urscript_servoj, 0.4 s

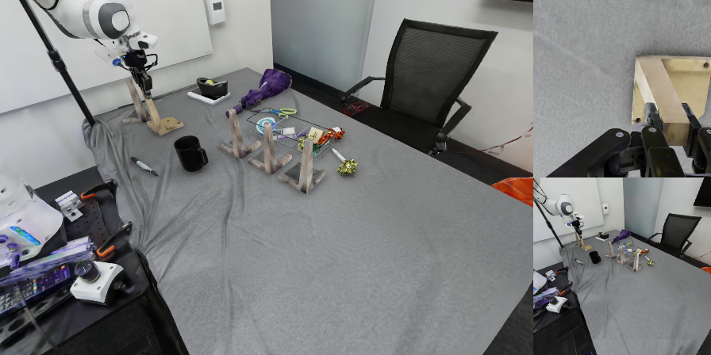R joints 5 17 31 -126 -9 141 35, 442 342 180, -3 6 -100, -10 99 6, 19. Camera 263 -713 611, 40 62 -68, 81 -59 -6
servoj([0.0931, 0.3033, 0.5479, -2.1955, -0.1592, 2.4681, 0.6119])
rq_move(199)

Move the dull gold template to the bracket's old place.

servoj([0.1290, 0.3122, 0.5133, -2.1750, -0.1813, 2.4652, 0.6349])
rq_move(255)
